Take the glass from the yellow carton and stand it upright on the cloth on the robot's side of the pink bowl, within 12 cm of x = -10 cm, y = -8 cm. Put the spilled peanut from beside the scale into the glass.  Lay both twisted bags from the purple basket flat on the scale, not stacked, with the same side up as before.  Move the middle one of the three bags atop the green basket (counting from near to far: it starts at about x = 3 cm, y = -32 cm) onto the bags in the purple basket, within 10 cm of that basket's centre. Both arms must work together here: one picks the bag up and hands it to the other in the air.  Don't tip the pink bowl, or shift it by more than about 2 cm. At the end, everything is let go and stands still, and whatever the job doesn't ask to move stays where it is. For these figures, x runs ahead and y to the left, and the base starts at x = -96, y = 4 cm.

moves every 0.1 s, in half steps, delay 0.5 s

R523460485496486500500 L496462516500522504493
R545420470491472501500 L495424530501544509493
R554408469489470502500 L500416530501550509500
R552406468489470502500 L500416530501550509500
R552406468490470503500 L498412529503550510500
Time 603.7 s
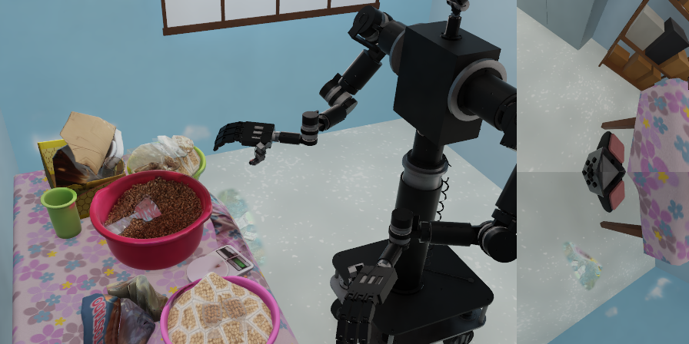C534 R481830768434562458450506587117e595787813 L576836538425565489480494598122e686787580 E500541

R552406468490470503500 L498412529501550509500
R551406466489470502500 L498412529501550509494
R551406468489470502500 L496412526501548509494
R551406468490470503500 L496412526500548511500
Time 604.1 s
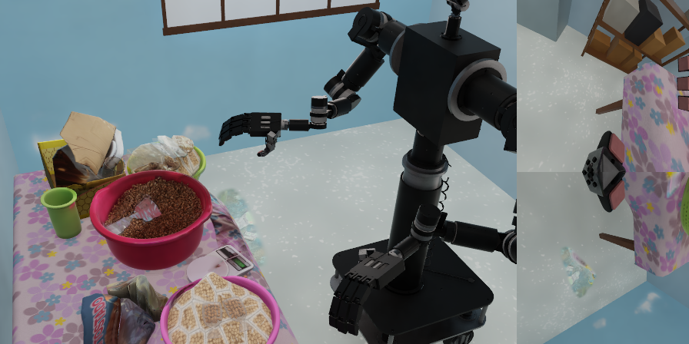C534 R492811761445558440432511573117e599786825 L574818546422560518517493598115e701783566 E500541

R551406468490470503500 L496412528500550511500
R549404467490470503500 L495412526499550508500
R548404469490470503500e468472535 L495410526499548508500
R525444484495484502500e487488517 L496448509500526506500
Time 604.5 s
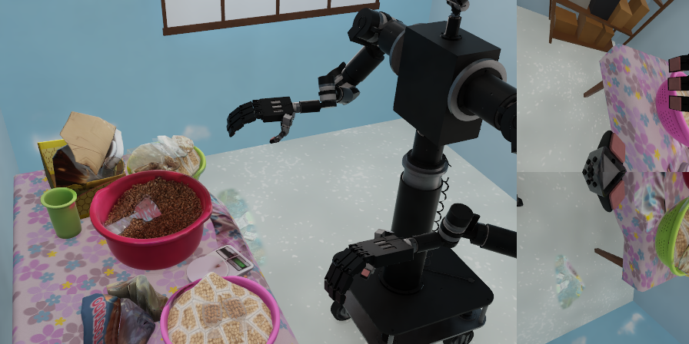C534 R504791753461552424417515554117e598783838 L573800553431554547553494585109e712771546 E500541

R504486500 L498486495
R500500500
hold
hold
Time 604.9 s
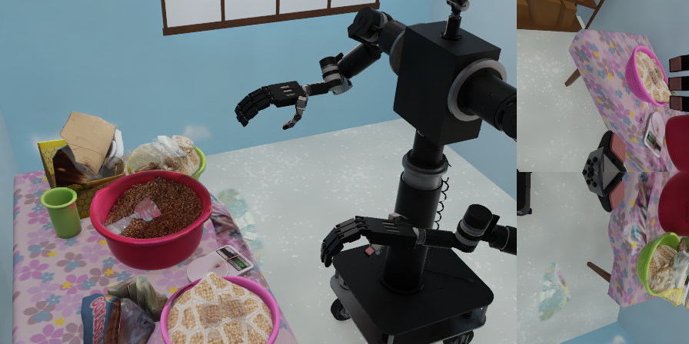C534 R515771745479546414407517532117e591778846 L573781561450549572581497558109e716758532 E500541

hold
B505499501
B510498502
B515497502
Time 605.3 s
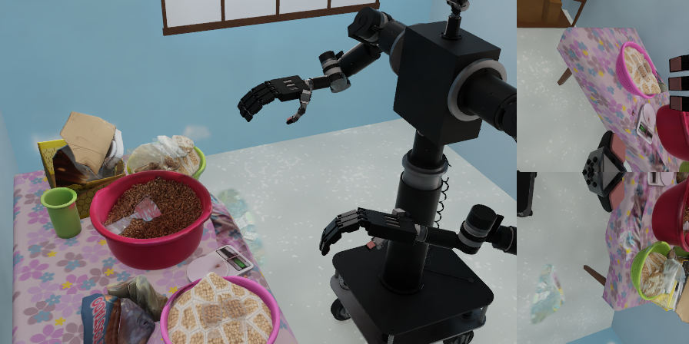C534 R516770745480545413406517531117e590777847 L572779560451549572582499557109e716755530 E500541

B519497502
B522496502
B524495502
B519495502
B520495502
B520495502
B522495503
B524494503
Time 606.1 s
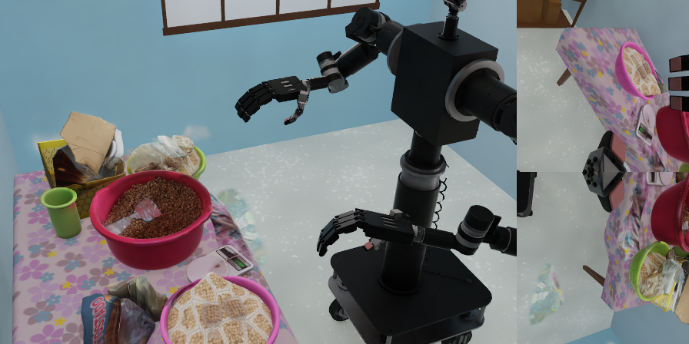C534 R512770743480545413406517530117e587777846 L569779559451549572582499557109e713755529 E500541

B520495502
B520495502
B521495502
B522495503
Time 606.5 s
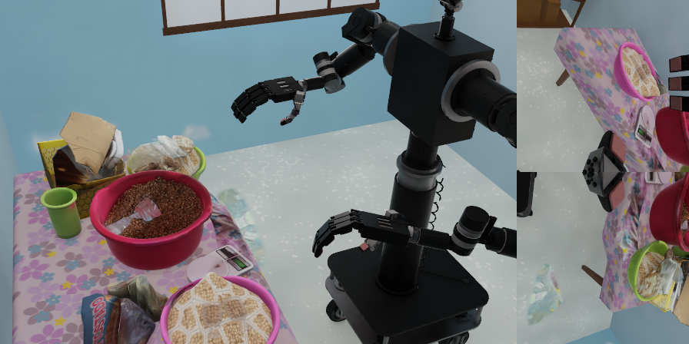C534 R509770742480545413406517530117e582777845 L566779558451549572582499557109e710755529 E500541

B520495502
B521495502
B521495502
B522495502
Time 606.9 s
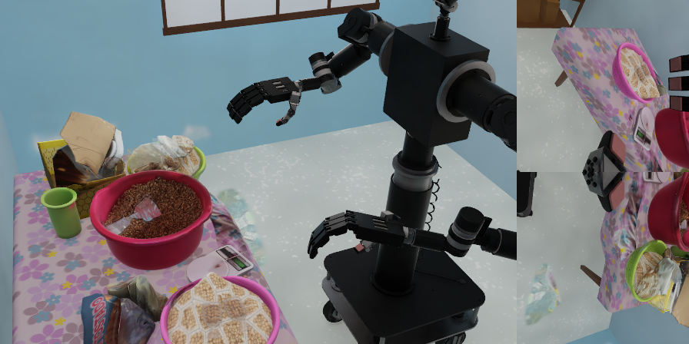C534 R505770741481545413406517530117e578777844 L563779557451549572582499557109e707755528 E500541

B524494503
B520495502
B520495502
B520495502
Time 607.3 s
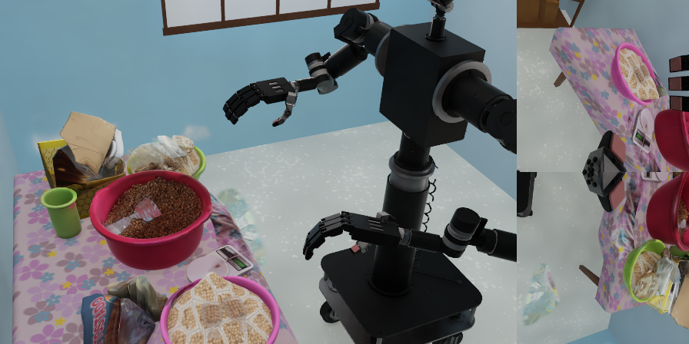C534 R501770740481545413406517530117e574777843 L559779556450549572582499558109e703755527 E500541

B522495503
B524494503
B520495502
B520495502
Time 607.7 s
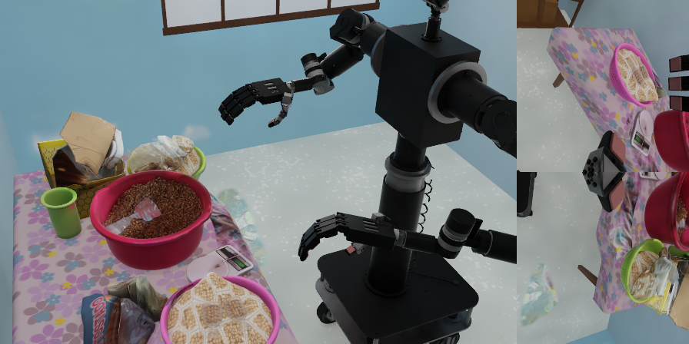C534 R496770738481545413406517529117e569777842 L555779554450549572582499558109e700755527 E500541

B520495502
B522494502
B524494503
B520495502
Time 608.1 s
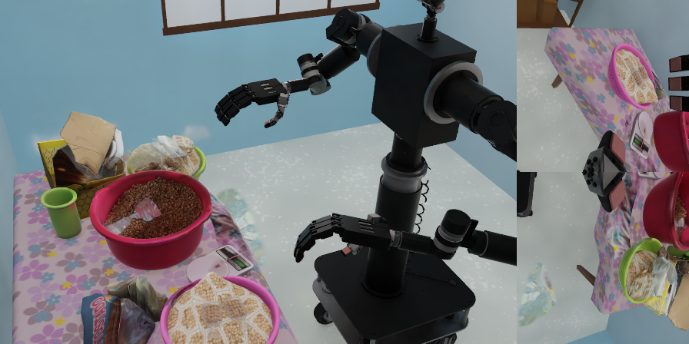C534 R492770737481545413406517529117e565777841 L552779553450549571581499558109e697755526 E500541

B520495502
B520495502
B522495503
B524494503
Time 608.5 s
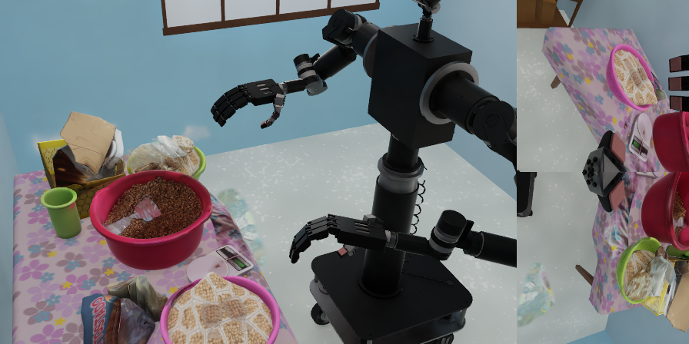C534 R488770736482545413406517529117e561777840 L549779552450549571581499558109e693755525 E500541

B520495502
B520495502
B520495502
B522494502
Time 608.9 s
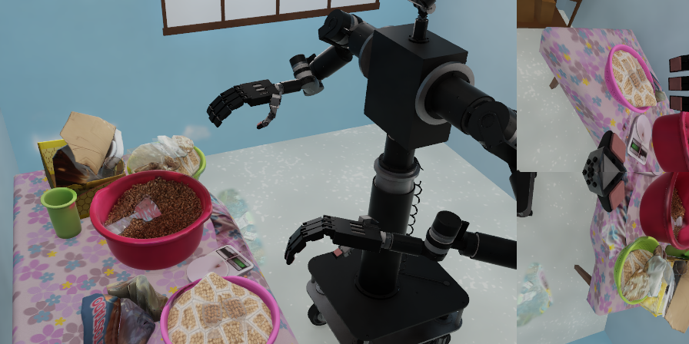C534 R485770734482545413406517528117e557777839 L545779551449549571581499559109e690755525 E500541

B524494503
B520495502
B520495502
B520495502
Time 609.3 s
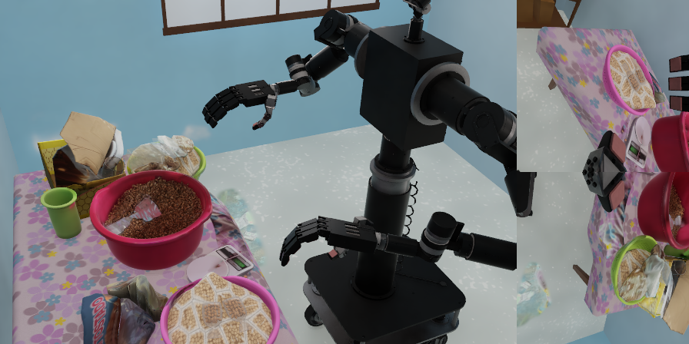C534 R481770733482545413406517528117e552777838 L542779550449549571581499559109e686755524 E500541

B522494503
B524494503
B520495502
B520495502
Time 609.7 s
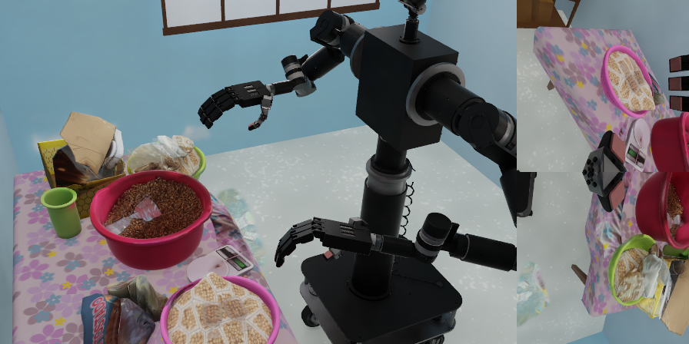C534 R476770732482545413405517528117e548777837 L538779549449549571581499559109e683755523 E500541

B520495502
B522495502
B524494503
B520495502
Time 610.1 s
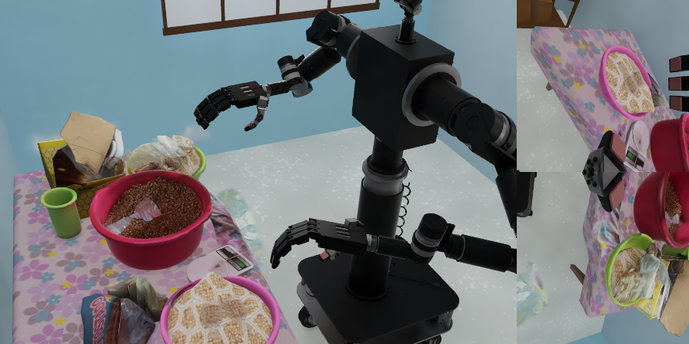C534 R472770730483545413405517528117e543777836 L535779547449549571580499559109e680755522 E500541

B520495502
B520495502
B522494503
B524494503
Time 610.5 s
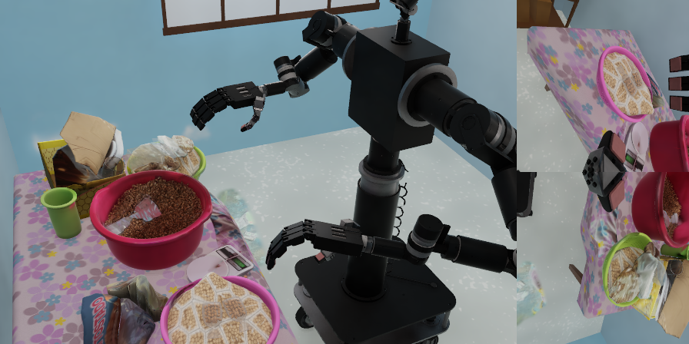C534 R468770729483545413405517527117e539777834 L531779546449549571580499560109e677755522 E500541

B520495502
B520495502
B520495502
B522494503
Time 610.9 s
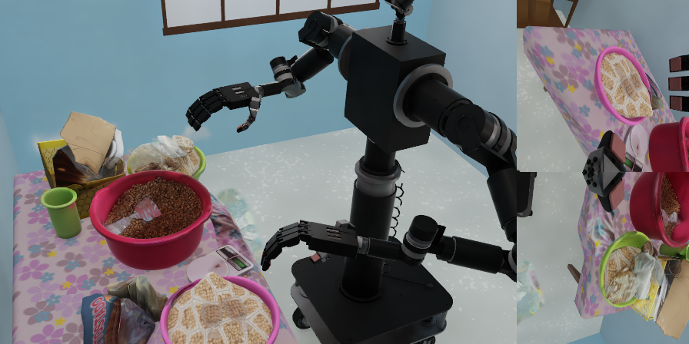C534 R465770727483545413405517527117e535777833 L528779545448549570580499560109e673755521 E500541

B519495502
B520495502
B521495502
B522494502
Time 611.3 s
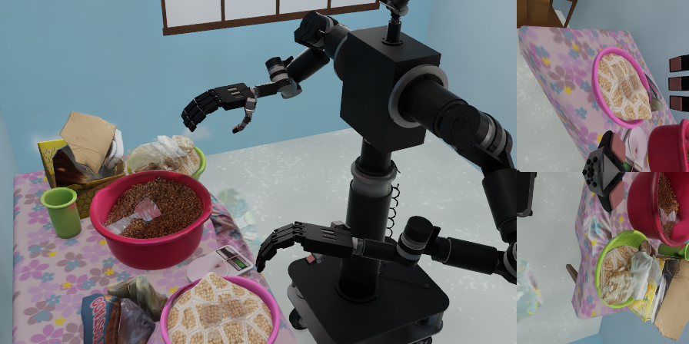C534 R461770726483545413405517527117e531777832 L525779544448549570580499560109e670755520 E500541

B524494503
B520495502
B520495502
B520495502
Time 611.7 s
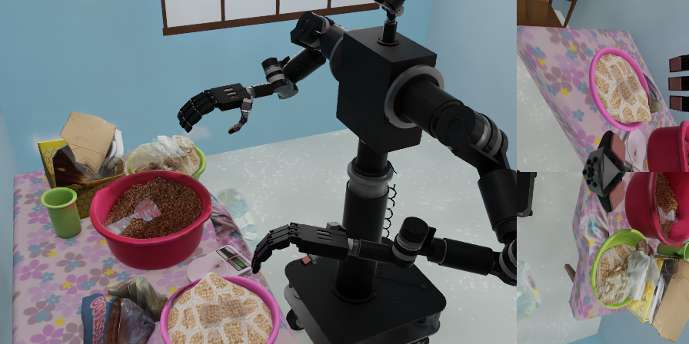C534 R457770725484545412405517526117e526777831 L522779543448549570580499560109e666755519 E500541

B522494503
B524494503
B520495502
B520495502
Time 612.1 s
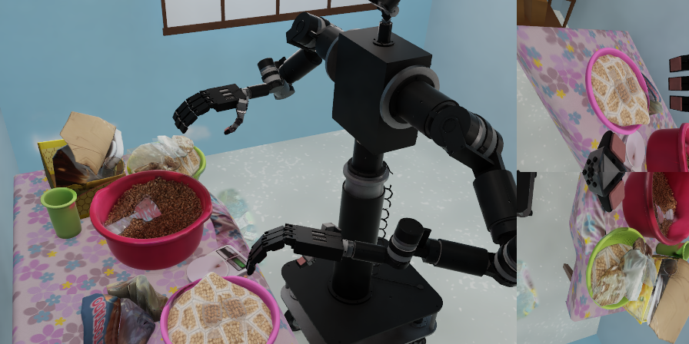C534 R453770723484545412405517526117e522777830 L518779541448549570580499560109e663755518 E500541

B520495502
B522494503
B524494503
B520495502
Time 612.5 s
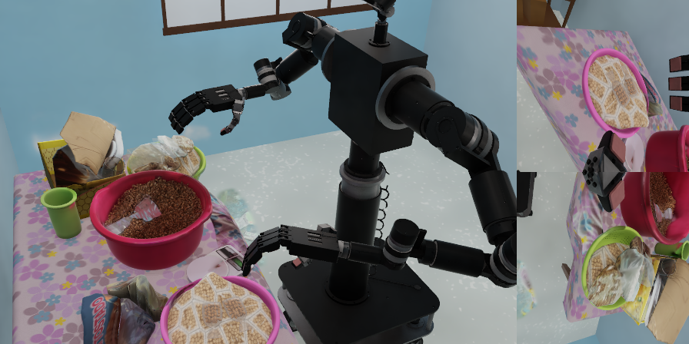C534 R448770722484545412405517526117e518777828 L514779540448549570579499561109e660755518 E500541

B520495502
B520495502
B522494502
B524494503
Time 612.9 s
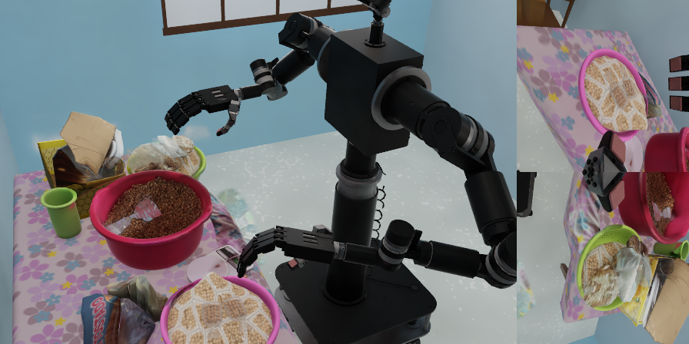C534 R445770720485545412405517526117e514777827 L511779539447549570579499561109e657755517 E500541

B520495502
B520495502
B520495502
B522494503
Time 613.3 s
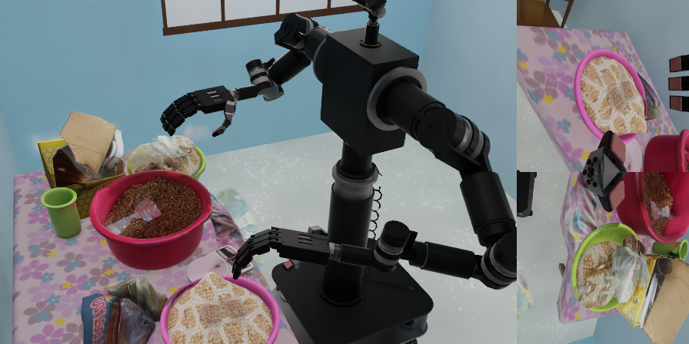C534 R441770719485545412405517525117e509777826 L508779538447549569579499561109e653755516 E500541

B524494503
B520495502
B520495502
B520495502
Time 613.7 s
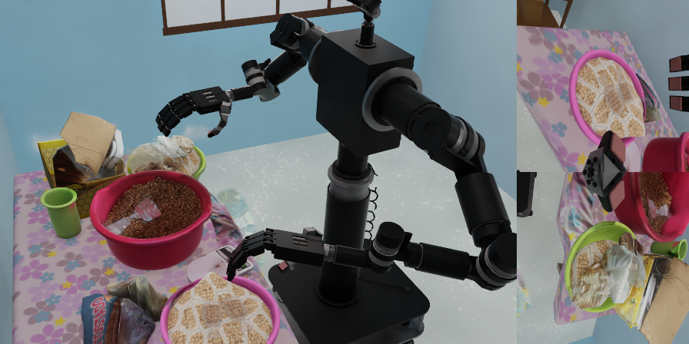C534 R437770717485545412405517525117e505777825 L504779536447549569579499561109e650755515 E500541

B522494502
B524494503
B520495502
B520495502
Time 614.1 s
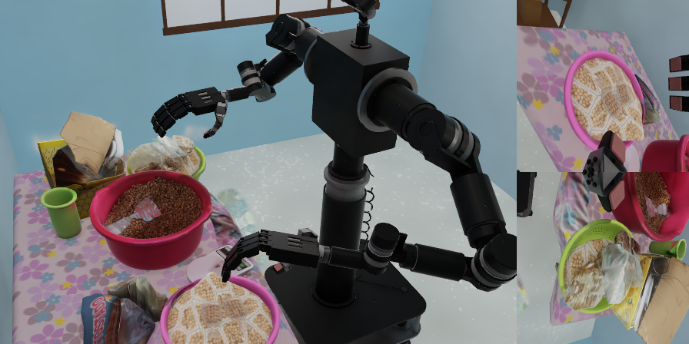C534 R433770716485545412405517525117e500777823 L501779535447549569579499562109e646755514 E500541

B520495502
B522494503
B524494503
B520494502
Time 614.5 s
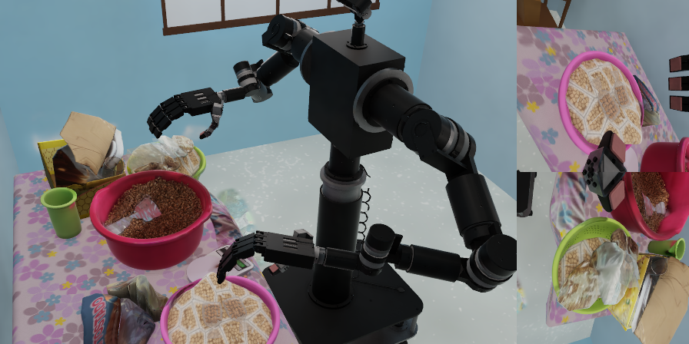C534 R429770714486545412405517524117e496777822 L497779534446549569578499562109e643755514 E500541

B520494502
B520495502
B522495502
B524494503
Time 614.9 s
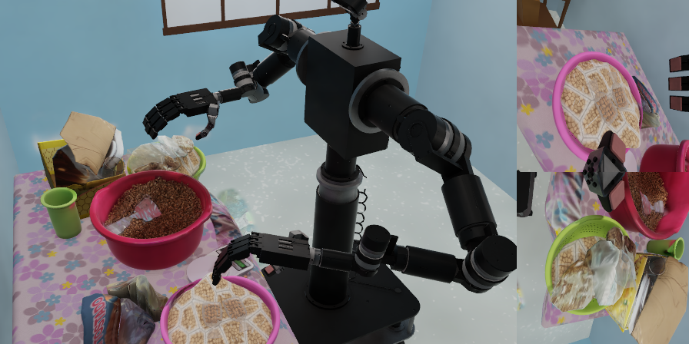C534 R425770713486545412404517524117e492777821 L494779532446549569578499562109e640755513 E500541

B520495502
B520495502
B520495502
B521494502
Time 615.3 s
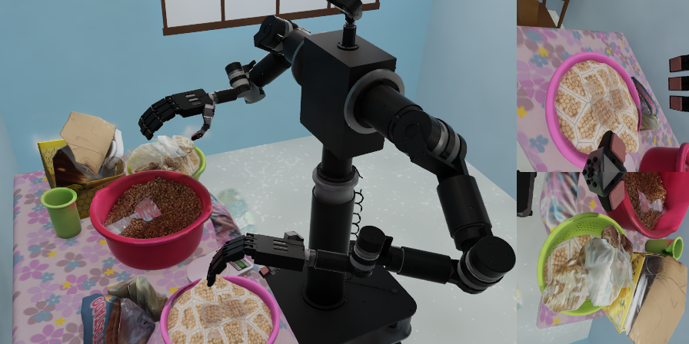C534 R421770711486545412404517524117e488777819 L491779531446549569578499562109e636755512 E500541

B524494503
B520494502
B515495502
B510496501
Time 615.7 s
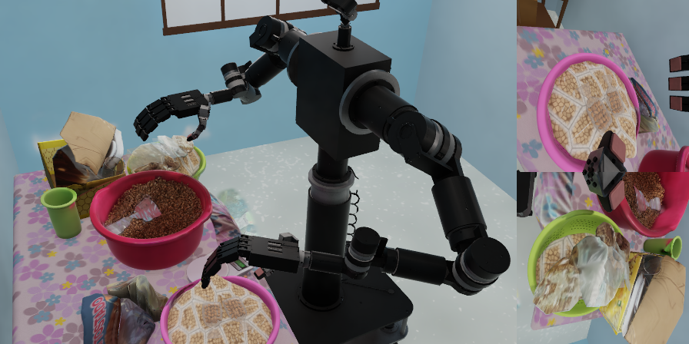C534 R417770710486545412404517524117e483777818 L487779530446549568578499563109e633755511 E500541

B507497501
B505497501
B505497501
B505497501
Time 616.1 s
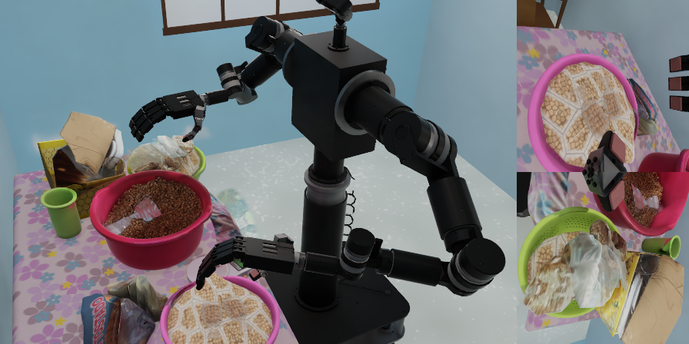C534 R413770708487545412404517523117e480777817 L484779529446549568578499563109e630755510 E500541

B505498500
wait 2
L497538501500500500479
L495576502500500500479
L496592505501500498485
L496590505503500499483
L498552504
L501516503
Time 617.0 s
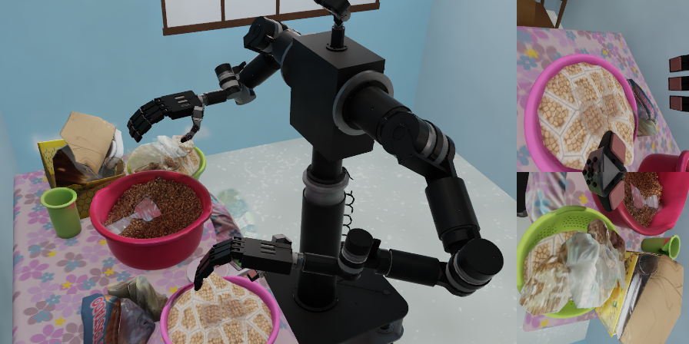C534 R412770708487545412404517523117e478777816 L483782528446549568578499563086e629759514 E500541

hold
hold
hold
L500520500
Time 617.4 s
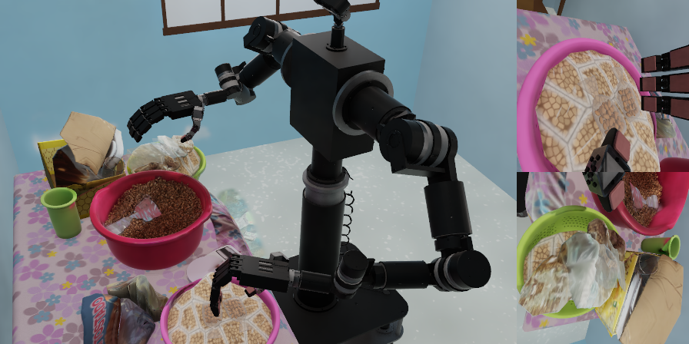C534 R412770708487545412404517523117e478777816 L482798529446549569578498563072e628771527 E500541

L499542497
L500542500
L499534502
L499528502501498498496
L499526502
L497516501500500500484
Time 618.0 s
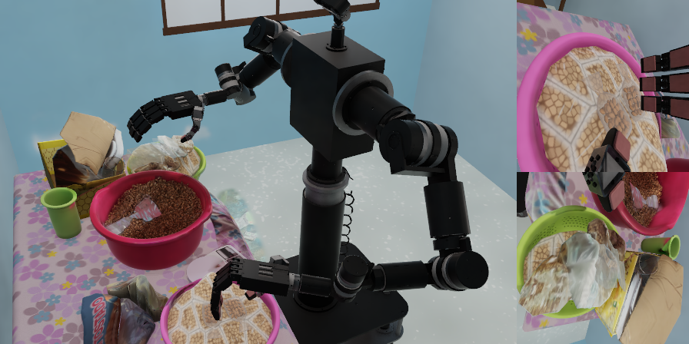C534 R412770708487545412404517523117e478777816 L482802529446549568578499563071e627774531 E500541

L493504501500500500492
L496500500500500500493
L500498500500500500486
hold
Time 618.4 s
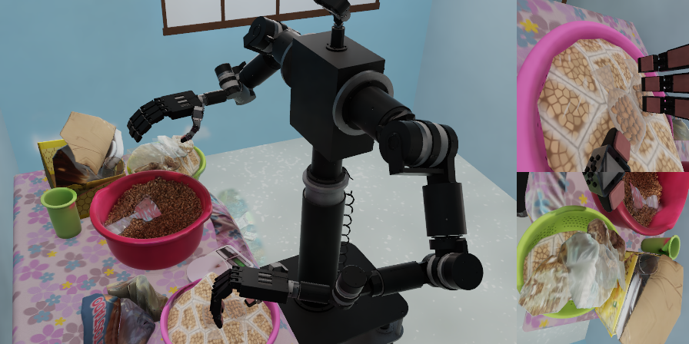C534 R412770708487545412404517523117e478777816 L482808528445549568577499563067e626777536 E500541

hold
L502476501
L504452502
L504442500
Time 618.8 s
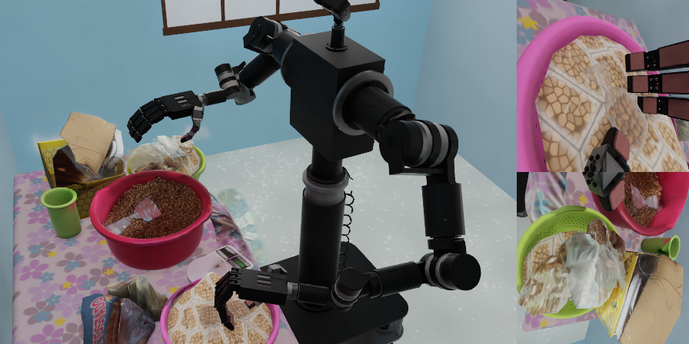C534 R412770708487545412404517523117e478777816 L481809528445549568577498563042e625777537 E500541

L505442498
L503468499
L501492498
hold
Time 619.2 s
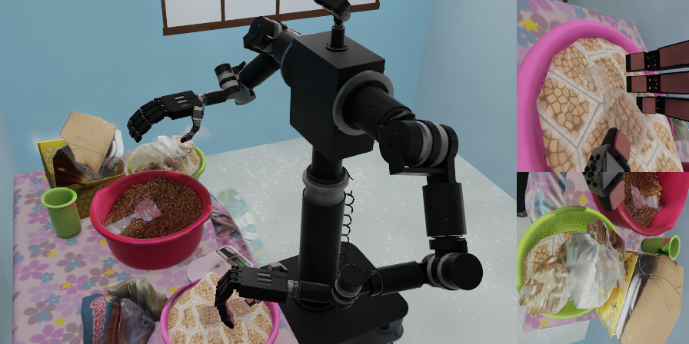C534 R412770708487545412404517523117e478777816 L481804529445549568577498564042e626775533 E500541

hold
L479498550503504504500
L459498600505506504500
L453498617505506504500
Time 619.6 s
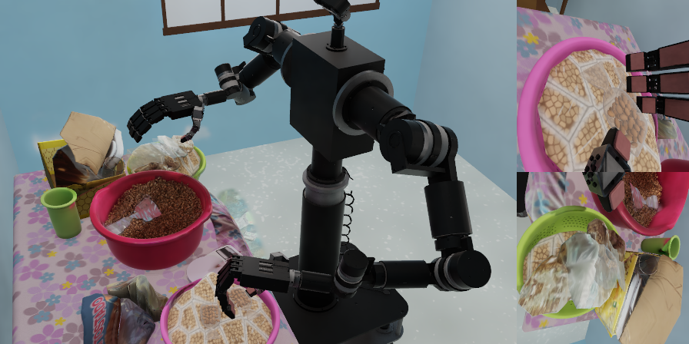C534 R412770708487545412404517523117e478777816 L482796529445549568577498563042e627771528 E500541

L451498616505506504500
L451500616509506504500
L451500618512506503500
L451504618523506498500
L450506616533506491500
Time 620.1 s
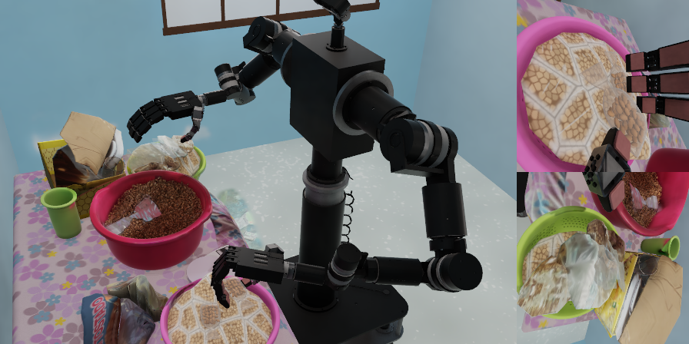C534 R412770707487545412404517523117e478777816 L476796545446546570579499561042e622775532 E500541

L444514609538506489500
L441520605542508491500
L438554552518502495500
L433584501494496499500
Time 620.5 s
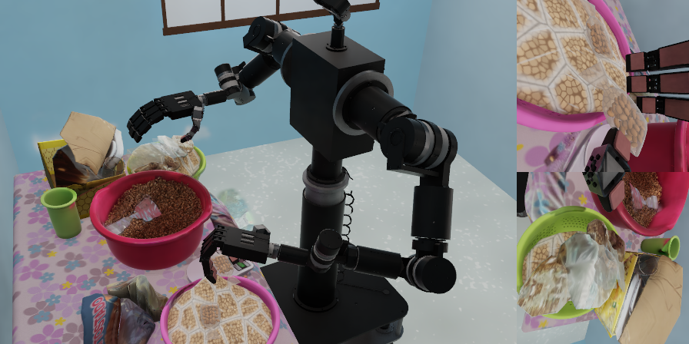C534 R412770707487545412404517523117e478777816 L465797570449538577581493558042e610781541 E500541

L451590486482492500500
L468584487475490501500
L484570497471488502500
L495556506471488502500
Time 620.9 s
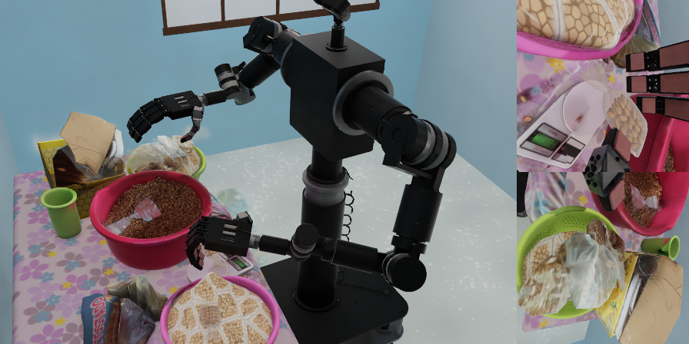C534 R412770708487545412404517523117e478777816 L452804588454522586583476551042e596785553 E500541

L500540509478492501500
L500530509482494500500
L505520504487494500519
L509514504496496500519
